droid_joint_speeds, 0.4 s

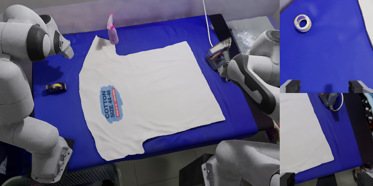R joints 1 -38 1 -158 1 120 45, 330 -402 312, -1 0 -100, 2 -100 0, 78. L joints -11 23 18 -134 -12 160 86, 521 494 92, 7 6 -100, -42 -90 -8, 62. Camera -179 -12 1154, 43 3 -90, 11 -99 2

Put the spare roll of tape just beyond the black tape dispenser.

[0.00, 0.00, 0.00, 0.00, 0.00, 0.00, 0.00, 0.00, 0.03, 0.32, 0.02, 0.59, -0.15, -0.39, -0.47, 0.18]
